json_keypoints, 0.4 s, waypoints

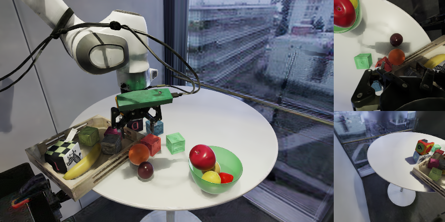R 471 -60 122, 0 1 -100, -92 40 1, 88. Camera 190 -490 483, 60 64 -48, 72 -69 0
{"arm": {"points": [471.3, -61.8, 241.5, 520.7, -81.8, 121.2, 421.6, -38.3, 121.9]}}

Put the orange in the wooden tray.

{"arm": {"points": [474.4, -57.7, 145.6, 517.2, -78.0, 24.1, 424.4, -36.1, 27.1]}}
